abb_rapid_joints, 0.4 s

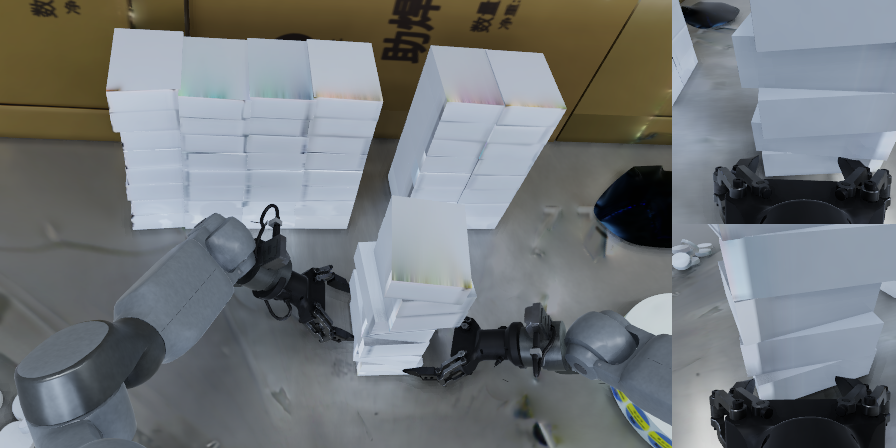R joints -32 35 -37 77 39 6 -36, 462 -129 18, 27 77 -57, 94 -35 -2, 89. L joints 11 -70 44 -44 -25 -11 58, 519 -37 30, -7 -81 -58, -100 9 -1, 89. Camera -4 202 1010, 58 -19 -79, -11 -98 15
T_ROB_R: MoveAbsJ [-32.0,34.9,-37.1,77.2,39.3,6.4,-36.3], vmax, fine, tool0;
T_ROB_R: g_MoveTo 89.4;
T_ROB_L: MoveAbsJ [10.6,-69.7,44.0,-44.0,-25.5,-10.9,57.5], vmax, fine, tool0;
T_ROB_L: g_MoveTo 89.4;

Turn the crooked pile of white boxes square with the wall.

T_ROB_R: MoveAbsJ [-29.1,36.6,-36.6,72.1,38.8,8.4,-40.9], vmax, fine, tool0;
T_ROB_L: MoveAbsJ [11.0,-70.8,43.4,-44.9,-25.9,-8.8,55.0], vmax, fine, tool0;
